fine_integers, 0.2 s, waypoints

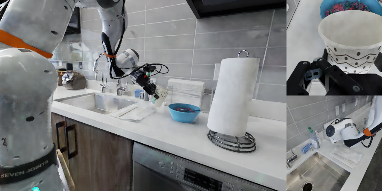R 617 142 276, 38 -67 -64, -87 -50 0, 75. Camera 19 -429 460, 62 75 -21, 78 -63 3
61672,14183,27648,21696,-12596,10254,7514

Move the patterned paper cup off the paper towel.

57126,11644,27654,23562,-13672,8005,7491
